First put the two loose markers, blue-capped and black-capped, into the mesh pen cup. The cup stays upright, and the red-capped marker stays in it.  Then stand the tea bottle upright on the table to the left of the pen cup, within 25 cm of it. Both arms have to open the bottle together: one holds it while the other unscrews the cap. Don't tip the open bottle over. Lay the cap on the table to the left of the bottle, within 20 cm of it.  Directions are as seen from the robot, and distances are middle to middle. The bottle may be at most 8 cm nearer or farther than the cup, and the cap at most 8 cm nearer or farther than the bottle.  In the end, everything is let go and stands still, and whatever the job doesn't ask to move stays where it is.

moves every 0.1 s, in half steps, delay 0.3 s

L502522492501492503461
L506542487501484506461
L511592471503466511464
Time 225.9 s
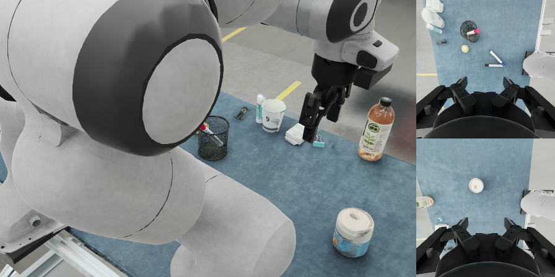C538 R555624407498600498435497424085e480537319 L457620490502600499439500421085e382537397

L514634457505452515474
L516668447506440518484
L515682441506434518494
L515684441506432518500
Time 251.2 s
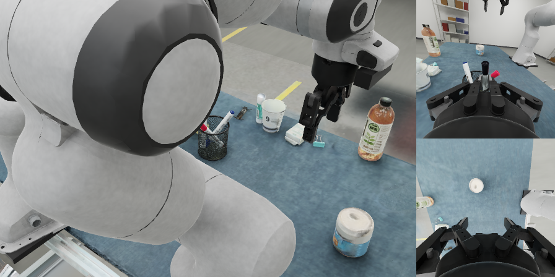C538 R555624407498600498435497424085e480537319 L499666481556534425424485437014e448550459

L506514513
L504512509
L502508504
hold
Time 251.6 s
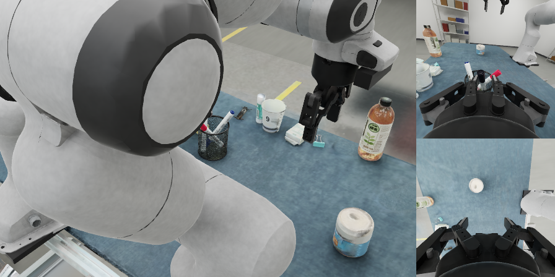C538 R555624407498600498435497424085e480537319 L500667483557534425424487437032e449550459

L499496497
L499492497
L499492497
L498494499
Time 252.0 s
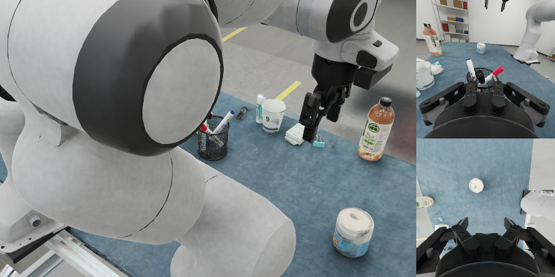C538 R555624407498600498435497424085e480537319 L500669484556535425423488437032e450552460

L498496499
L498496499
hold
hold
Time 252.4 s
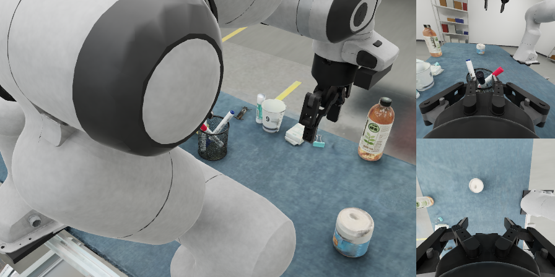C538 R555624407498600498435497424085e480537319 L500668484556534425423488437032e450552461

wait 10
R512504515500500500475 L491492506
R524506526500500500475 L483484516
R552514560500500500478 L473466533500500500540
R578520590500500500487 L462450547499500502540
R598526612 L455434559499500502540
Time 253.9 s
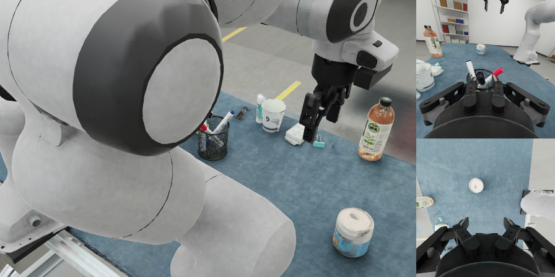C538 R555624407498600498435497424078e480537320 L500668484557533425423488437032e449552461

R610530624 L452426567499500502540
R613534630499500502500 L455424566501502503531
R614534631 L457428563501502503522
R614534631 L470444549500504504513
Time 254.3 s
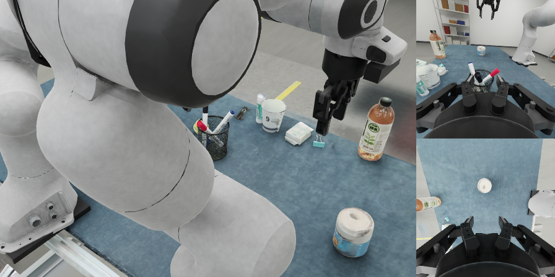C538 R564626416499600499435499424060e488533329 L495662490558533425424489436058e446550461

R614532631 L478460536500504504500
R613532633 L489480522499504506500
R615532634 L496494510499504506500
R615534634 L501502506497504505500
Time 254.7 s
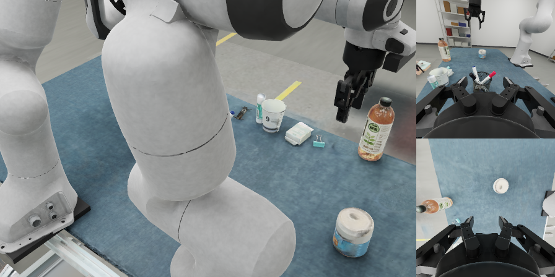C538 R578630433500600499435499424060e503530347 L488651498559533426425490435085e440546462

R615534634 L501504503498504503500
R615534634502500501500 L501504506500504504500
R613532633 L501504506500504504500
R608530627 L501504506500504504500
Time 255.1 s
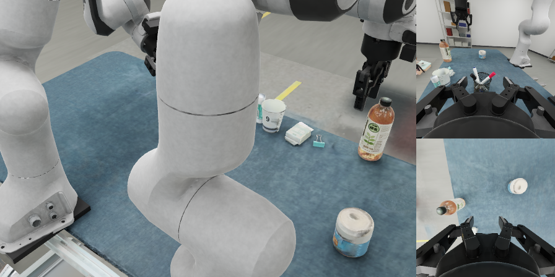C538 R593633449500600499435499424060e517533364 L487649500559533426425489435085e438546462

R603530622 L502506504
R584524601 L501506503
R567520581 L502508501
R542512554 L501506498
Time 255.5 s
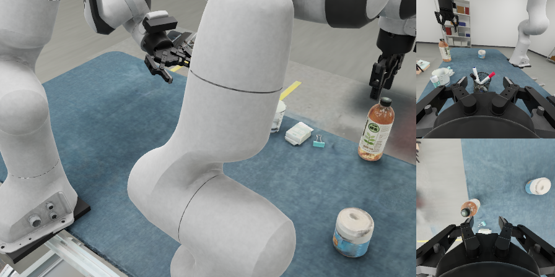C538 R607637466502600500435501424060e530542378 L487648500558534426424489436085e438546462

R526506535
R514500520
R507498511
R504498509
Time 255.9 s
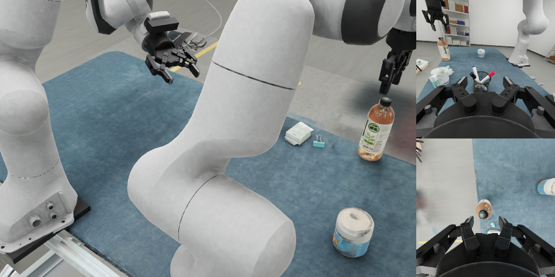C538 R616641476502600499435500424060e538551387 L487649500557534425424487437085e439547463

R503500507
R505502508
R504502505
R502502504
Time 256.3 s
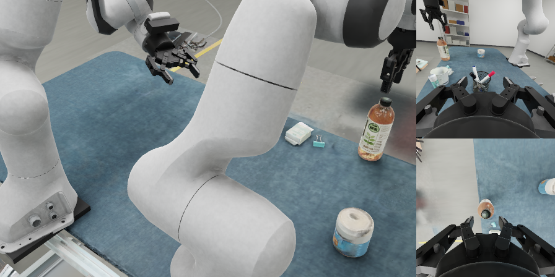C538 R617640477501600499435500424060e539552389 L487650500556534425424487437085e439547463

hold
hold
hold
hold
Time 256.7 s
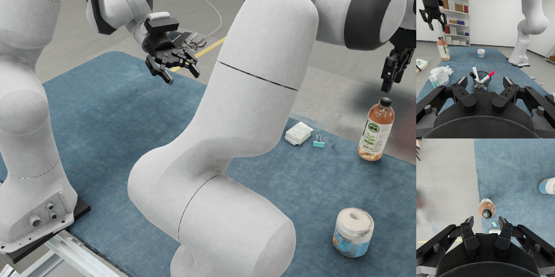C538 R617641478499600499435499424060e540554389 L487650500556534425424487437085e439547463

hold
L497500501e496500502
L489510503500498500500e492502509
L478522505497496501500e484504518
L463538508497494501500e474506531
L447554510499492502500e462508540
L435568510501490503500e453510546
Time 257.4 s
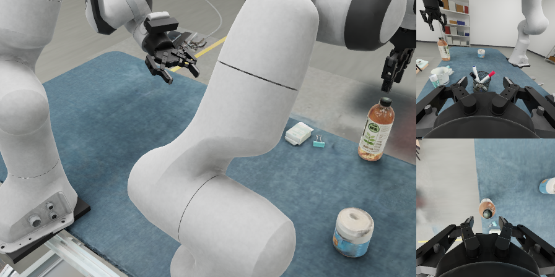C538 R618641478499600500435499424060e540554390 L487650501557534425424487436085e439547464

L429576508501488503500e442510549
L427576504500488500500e434510551
L429574501501488498500e423512549
L430570499503490495500e418512546
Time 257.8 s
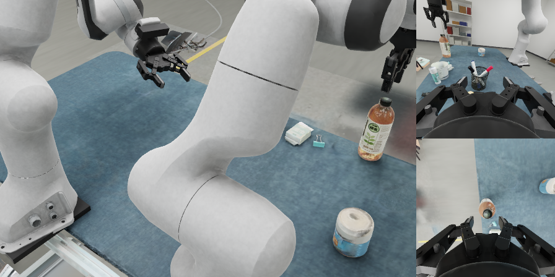C538 R618641478499600500435499424060e540554390 L479655502559532426426485434085e433548469

L436564498506490494500e413510538
L440556498509490494500e410508532
L447548498511490493500e411506523
L452542499511490493500e413506515
